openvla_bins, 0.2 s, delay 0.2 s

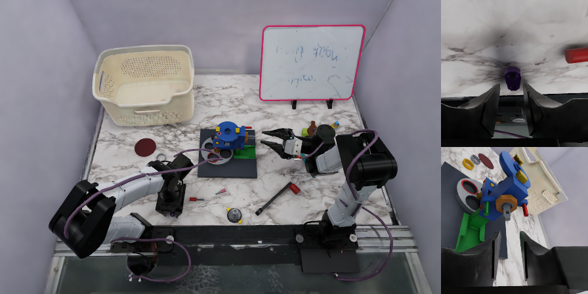R 157 -33 945, -99 -13 6, 11 -95 -30, 30. L -170 229 933, -2 50 86, 100 6 -1, 36. Camera 940, 1 -49 -87

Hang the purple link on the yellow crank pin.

128 128 128 128 128 128 85 129 128 128 128 128 128 0
